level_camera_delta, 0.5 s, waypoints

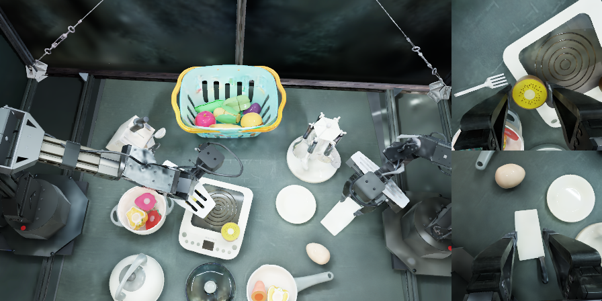R 295 932 282, -47 82 -33, -63 -4 78, 32. L -77 959 311, 16 97 18, 74 1 -68, 45. Camera 1020, 0 91 41, 100 0 0

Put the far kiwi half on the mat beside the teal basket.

R340483446497532472529 L496485593513443492487
